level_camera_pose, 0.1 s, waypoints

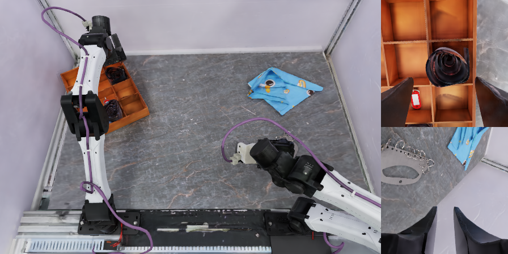R 250 781 368, 6 62 78, 8 -78 62, 22. L -351 820 748, -28 78 56, 90 2 43, 79. Camera 955, -3 87 49, 100 4 0
R563695342506562578508422562022 L412705437472578556590502543079

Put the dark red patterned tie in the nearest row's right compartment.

R562695342506563578508422562022 L413708440469576557589501546080
